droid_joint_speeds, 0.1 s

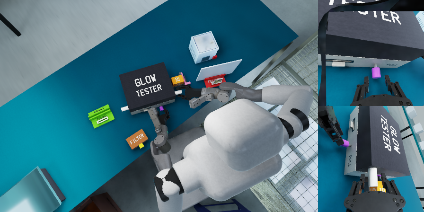R joints 21 53 -69 -103 -10 3 -1, 383 -49 111, 55 70 -45, 70 -9 71, 39. L joints 31 9 16 -111 -26 25 6, 335 81 47, 73 -34 -59, -13 -92 38, 38. Camera 64 237 1263, 24 -12 -96, -43 -90 1

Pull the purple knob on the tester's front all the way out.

[0.00, 0.00, 0.00, 0.00, 0.00, 0.00, 0.00, 0.44, -0.06, -0.02, 0.02, 0.09, 0.01, -0.02, -0.01, 0.46]
